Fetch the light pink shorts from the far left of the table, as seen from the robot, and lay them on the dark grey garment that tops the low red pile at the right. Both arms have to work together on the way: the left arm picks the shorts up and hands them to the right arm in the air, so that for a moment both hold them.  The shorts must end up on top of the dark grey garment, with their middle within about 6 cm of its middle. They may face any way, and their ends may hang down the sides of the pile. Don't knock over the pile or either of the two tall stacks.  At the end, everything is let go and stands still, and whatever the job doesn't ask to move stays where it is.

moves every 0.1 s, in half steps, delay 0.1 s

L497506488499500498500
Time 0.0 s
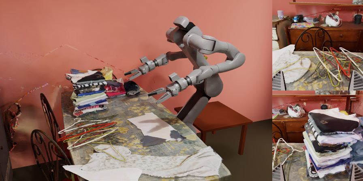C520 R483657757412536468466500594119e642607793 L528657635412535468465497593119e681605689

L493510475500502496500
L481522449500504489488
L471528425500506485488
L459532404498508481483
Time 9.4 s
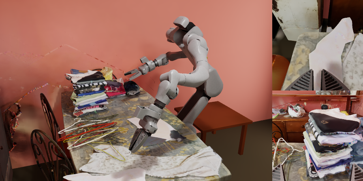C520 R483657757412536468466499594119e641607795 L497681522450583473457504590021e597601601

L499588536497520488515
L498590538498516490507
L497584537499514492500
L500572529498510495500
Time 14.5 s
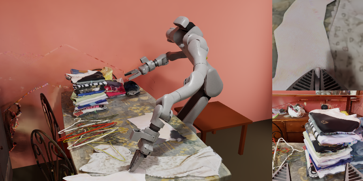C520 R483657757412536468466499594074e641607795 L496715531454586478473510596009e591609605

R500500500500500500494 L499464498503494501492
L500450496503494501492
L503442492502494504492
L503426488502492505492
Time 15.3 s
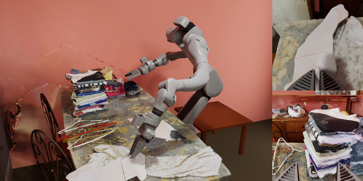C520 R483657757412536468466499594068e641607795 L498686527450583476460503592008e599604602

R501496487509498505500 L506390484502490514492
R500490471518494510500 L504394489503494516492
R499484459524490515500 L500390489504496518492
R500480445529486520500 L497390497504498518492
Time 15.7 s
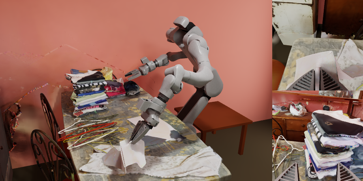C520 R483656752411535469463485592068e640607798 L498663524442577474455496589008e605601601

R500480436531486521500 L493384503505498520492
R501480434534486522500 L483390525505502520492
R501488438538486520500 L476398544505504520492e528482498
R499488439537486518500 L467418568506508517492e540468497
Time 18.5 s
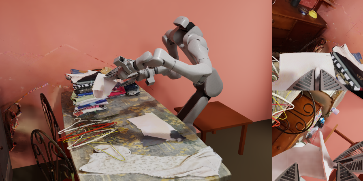C520 R478634656418515445525423442068e593651772 L454622644425544549519443580008e598595600

R493494475509496505500 L489492514e493490499
R495500489 L494494505e499488498
R498502495 L496488500
R499504498 L496490502
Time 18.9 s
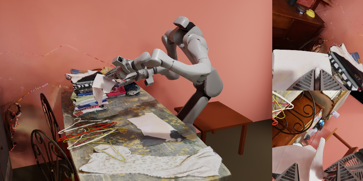C520 R477633653418515444528425440068e589652769 L453623646425544550519443580008e597595600

L496490502
L496490502
L499494503
hold
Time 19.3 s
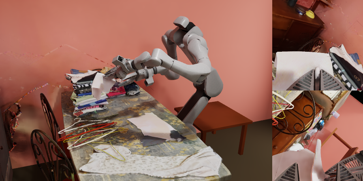C520 R477633653419515444528426439068e589652769 L453621646425543550520443579008e597594599

hold
hold
hold
R487506491502498504500
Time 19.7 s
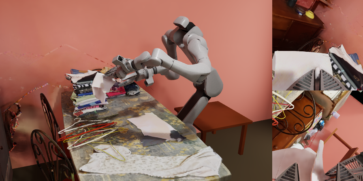C520 R477633653419515444528426439068e588652769 L453621646425543550520443579008e597594599

R472512482502498505500
R452516467501496506500
R437514454500496504500
R435506459499498503491
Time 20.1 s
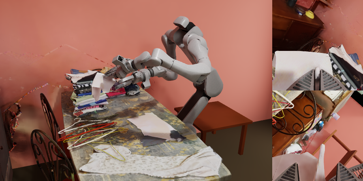C520 R468638646419514442533429437068e583652765 L453621646425543550520443579008e597594599

R443500460496500502491
R461498472496500500483
R473494484496500500487
R486492493497502499460
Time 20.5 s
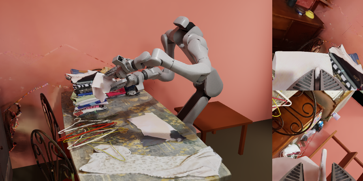C520 R460639640420513442534429438045e576652759 L453621646425543550520443579008e597594599

R494494501497502499460
R498494501497500499475
R499496503497500499487
R499496503497500499487
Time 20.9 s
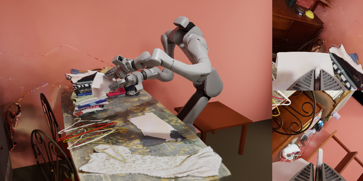C520 R460639640420513442533429438014e575652758 L453621646425543550520443579008e597594599

R499498503497500499487
R499498503
R498498501
hold
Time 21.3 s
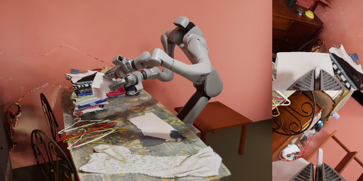C520 R460638640420513442533429438014e575652758 L453621646425543550520442579008e597594599

hold
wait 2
L500502500500500500518
L500502500500500500518
L500502500500500500515
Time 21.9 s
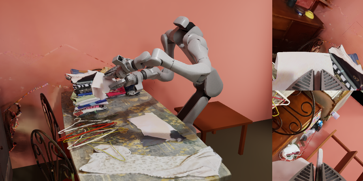C520 R459638640419513442533428439014e575652758 L453621646425543550520442579023e597594599

hold
hold
hold
hold
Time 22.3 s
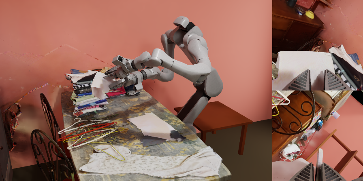C520 R459638640419513442533428439014e575652758 L453621646425543550520443579025e597594599

R504500505 L506494495
R507500510498500501490 L515490489
R514500527496502502490 L535484480
R520496539495502502490 L553478472
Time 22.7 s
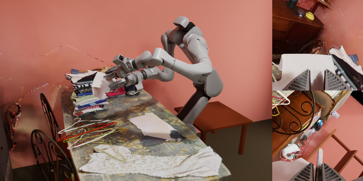C520 R460638643419512442533427440014e577652761 L455618643424542550521443579025e601592599

R527494556492502501490 L573486463498506496505
R533494568490502502490 L586494461498510496505
R540496585488504503490 L591506459496510495500
R546498598487504501490 L595518462495512494500
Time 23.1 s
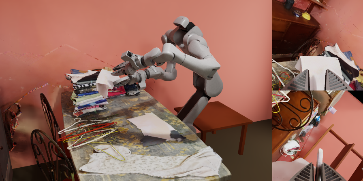C520 R467636655418506443533423445014e586652774 L471611636426541553526444579029e612586599

R552498610486504502490 L592530470496514491500
R554498616484504503490 L586534477498514490500
R553502619486506502490 L570528484499512492500
R552502621486506502490 L557526490499510494500
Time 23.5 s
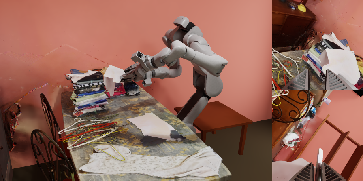C520 R477633678416497445534419453014e599647793 L487614630433545559532446578029e620582601

R542502623486508502490 L539518494500508496500
R533502626487510501490 L525516497500504496500
R522502626488510503490 L512508497
R514500628489512505490 L505506502
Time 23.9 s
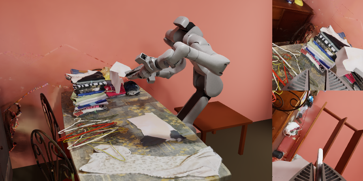C520 R483632704413488452534415460014e609636811 L492616629436547561534447577029e622581601

R511500627492514506490e531440559 L503504503
R508500626492514506490e527442551 L503504501
R507504626491514504490
R507502626489514505490
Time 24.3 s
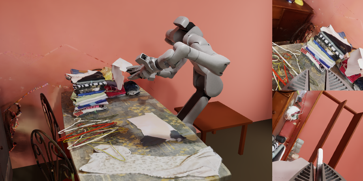C520 R484631730410481462534413463014e613626823 L492616629436547561534446577029e622582602

R502496626490516507490
R494490623492520506490
R481484623491524504490e522476501
R473480620491528504490e531490482
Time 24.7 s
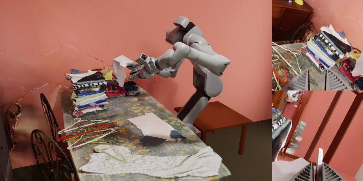C520 R482629756406474477533412465014e615619828 L493617629436547561534446577029e622582602

R466476619490534502490
R458470620488538503490
R451468621488538503490
R450466619488538503490e516542434
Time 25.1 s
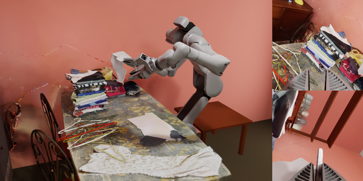C520 R474624781404472502525410464014e618622821 L493617629436547561534446577029e622582602

R449470615488534503490e510546430
R447476605487530501490
R441482603489526500490
R438482600489522500490
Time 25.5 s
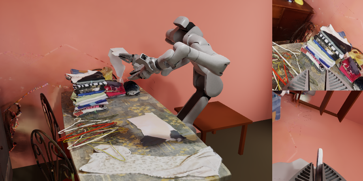C520 R463619806408472528517408466014e616631812 L493617629436547561534446577029e622582602

R434488598491518500490
R433488594491516500490e444546479
R437490583491514500490e443544480
R442496576490514498490
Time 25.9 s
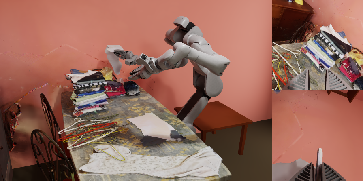C520 R451617828413476542512405470014e606639810 L493617629436547561534446577029e622582602

R449494562495512498490
R455490551496510500490
R463494541496506500490
R468494532497504499490
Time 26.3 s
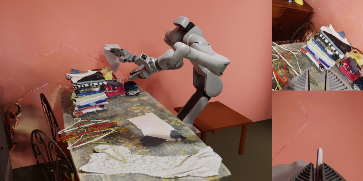C520 R443616841417478551509404473014e596644809 L493617629436547561534446577029e622582602

R477496517499502498490
R484496507498502501490
R489500500
R493500499
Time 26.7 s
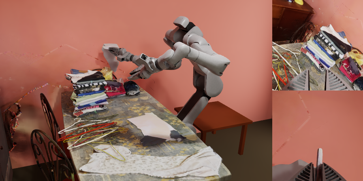C520 R440616844418479553508404474014e592646809 L493617629436547561534446577029e622582602

R497500497
R496500495
R496500495
R496500495
R497502497
R498502496
R498500496
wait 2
R496510500
R494520501499498498490
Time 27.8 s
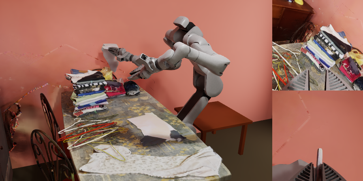C520 R440616844418479553508404474014e591646808 L493617629436547561534446577029e622582602

R486546504
R482566508497500497490
R486582489494500496490
R491582467495498498490
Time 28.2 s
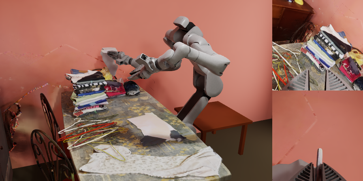C520 R437629843416482552506403476014e591648804 L493617629436547561534446577029e622582602

R505570443495500498490
R516552425496502500490
R525542425494504501490
R526540427494504501490
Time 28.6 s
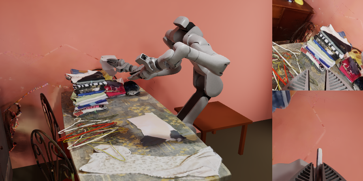C520 R438642826415485551505402480014e592650794 L493617629436547561534446577029e622582602

R526542427493504499490
R526542427491504500490e513502413
R525548429491506500490e513498407
R521560420490502498490
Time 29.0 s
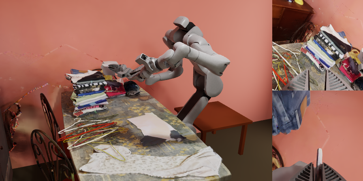C520 R443652809415489552504401486014e594651780 L493617629436547561534446577029e622582602

R520566432491502500490
R522576446490504498490e501490429
R518584452492504497490e494490433
R514600454491502495490
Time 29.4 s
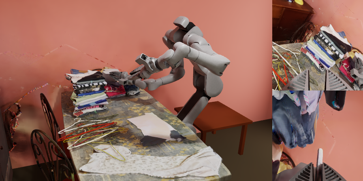C520 R446667795416493553503400492014e594649766 L493617629436547561534446577029e622582602

R509588465
R505584476
R503570488
R501558493e472508497
